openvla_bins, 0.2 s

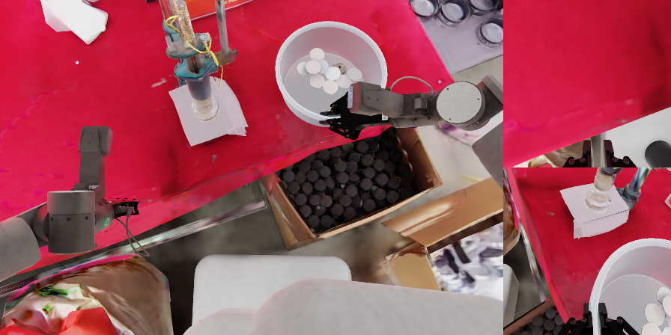R 146 -98 847, -75 1 66, 6 -99 9, 6. L -253 76 849, 3 0 100, 100 -3 -3, 14. Camera 879, 0 -28 -96

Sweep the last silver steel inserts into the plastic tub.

126 122 133 128 128 130 0 128 128 128 128 128 128 50
